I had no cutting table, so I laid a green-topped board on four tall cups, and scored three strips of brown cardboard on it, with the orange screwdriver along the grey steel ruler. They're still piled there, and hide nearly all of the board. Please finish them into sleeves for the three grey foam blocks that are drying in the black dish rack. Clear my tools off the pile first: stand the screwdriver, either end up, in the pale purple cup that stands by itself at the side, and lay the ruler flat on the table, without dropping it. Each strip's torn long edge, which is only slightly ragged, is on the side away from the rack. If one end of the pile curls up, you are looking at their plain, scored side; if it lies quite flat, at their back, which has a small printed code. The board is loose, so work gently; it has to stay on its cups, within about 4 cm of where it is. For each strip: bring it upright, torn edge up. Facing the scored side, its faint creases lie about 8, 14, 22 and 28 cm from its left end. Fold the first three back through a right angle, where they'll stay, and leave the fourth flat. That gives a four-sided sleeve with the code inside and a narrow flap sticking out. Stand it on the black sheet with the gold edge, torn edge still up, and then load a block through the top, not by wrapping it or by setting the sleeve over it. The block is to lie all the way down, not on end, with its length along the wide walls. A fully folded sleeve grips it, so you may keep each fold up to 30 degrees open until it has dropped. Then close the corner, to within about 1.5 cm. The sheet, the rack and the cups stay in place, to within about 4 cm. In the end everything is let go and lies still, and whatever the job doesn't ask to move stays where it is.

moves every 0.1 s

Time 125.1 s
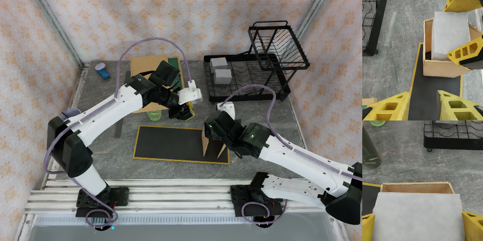C561 R537669341495572570600499508082 L512659348569572506510499400029

R500500500500500500517
R500500500500500500510
hold
hold
hold
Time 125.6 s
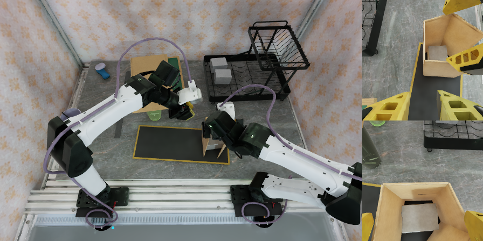C561 R537669341495572570600499508095 L512659348569572506510499400029

R500490500
R500480500
R502475501500496500500
R505473502500492499500
R510482502499484498495
R512488502499478498495
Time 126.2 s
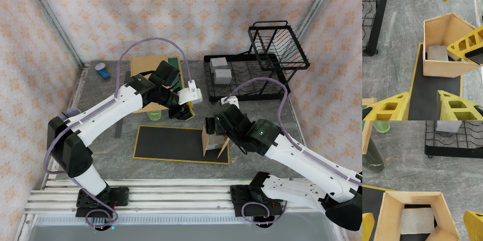C561 R540663343490571570599501514092 L512659348569572506510499400029

R510492502499472498494
R505496501499468498494
R500501501499464498494 L509500492500494500500
R497500501499462499494 L517501484500487500500
R495498501500461501494 L523502478500481500500
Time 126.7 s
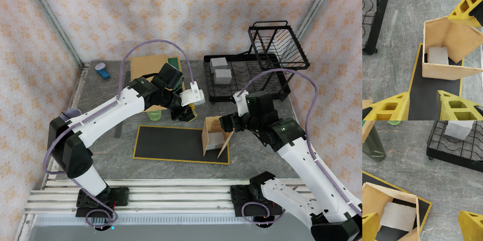C561 R549662346474573563592499539081 L515661345568573508515497401029

R493496500501461502494 L525498474501478499500
R493495500501460502494 L523491481503474497500
R494492499501460502494 L522489486504471497500
R495490499501461503494 L521490488504470497500
R495489496501461504494 L520492488504470497500
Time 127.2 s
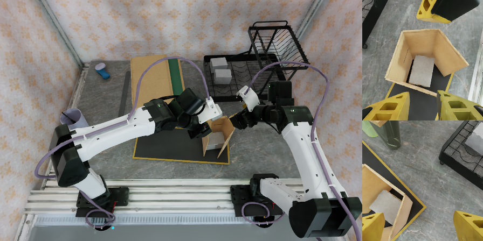C561 R554663350454574549572498570071 L526662333563574523537498407029

R496489494500462504494 L519493489504469497500
R498489493500462505494 L520494490504469497500
R498491492499465505494 L521495493503470497500
R497492490498469506494 L518496495503473497500
R495492488497473506494 L511498498503475499500
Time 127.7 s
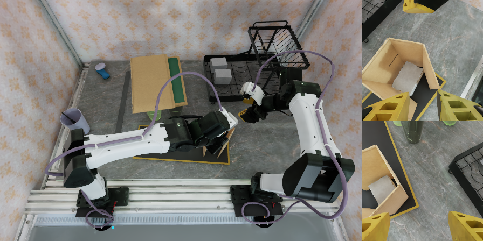C561 R558662354441574530541495591060 L537660324556572541560498420029

R493492486497481506494 L502500501503481501500
R493492487496485506494 L500500501502484501500
R494492488495487507494 L499501500502486502500
R496492492494489507494 L501501498502487502500
R496493492494490507494 L502502496503489503500
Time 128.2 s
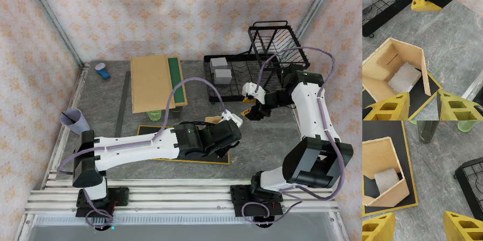C561 R559662353437575521524493597049 L540660323551571549571497430029

R495493490493491507494 L500503496503490503500
R494491491494491507494 L499503497503490503500
R495492491493491507494 L500503498503490503500
R494492491493494507494 L498502499503491503500
R493493490492496507494 L496502501503493503500
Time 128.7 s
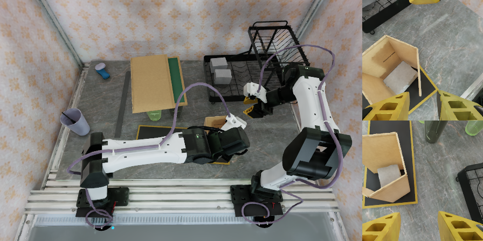C561 R560662353436575515515493599038 L542660321547571552576497435029

R492493490492498507494 L494502502503495503500
R492492491492499507500 L494501502503496503500
R492493492492500507500 L495501502503496503500
R492493492492500507500 L495501502503496503500
R493494492492500507500 L496501501503497503500
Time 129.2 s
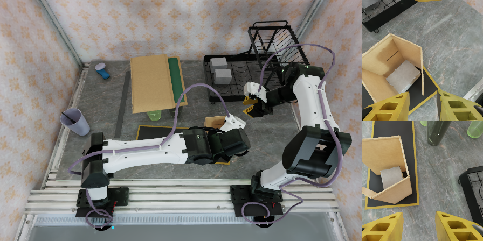C561 R560661353434574513514495599034 L541660321545571555578499437029

R494496492494500505500 L497501501502499502500
R496497493495500503500
R498498494497500502500
R499499497
hold
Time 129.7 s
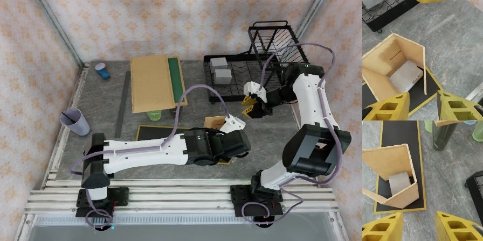C561 R558660351430571509514501599034 L541661321543571556578501438029

hold
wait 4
R486501500500496500500 L504503504
R472502500501491501500 L507506508
R460503499501487501500 L510509510500499500500
R454503501501486502500 L514509513
